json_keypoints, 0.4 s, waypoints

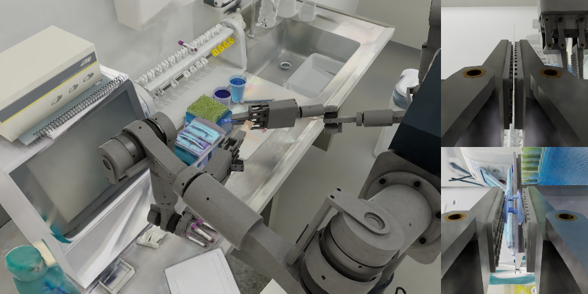R 498 -120 116, 72 70 0, 0 0 -100, 11. L 398 14 206, 16 -99 0, 1 0 -100, 1. Camera 15 649 961, 39 -55 -73, -82 -58 0
{"right": {"points": [412.0, -203.5, 115.9, 497.8, -119.6, 131.5, 497.9, -119.6, 100.3]}, "left": {"points": [379.1, 132.0, 206.8, 398.3, 13.6, 195.9, 398.1, 13.5, 216.7]}}

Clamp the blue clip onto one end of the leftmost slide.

{"right": {"points": [400.4, -215.1, 125.5, 484.8, -129.8, 140.6, 484.9, -129.8, 110.4]}, "left": {"points": [379.0, 132.0, 206.5, 398.2, 13.6, 196.3, 398.1, 13.5, 216.3]}}
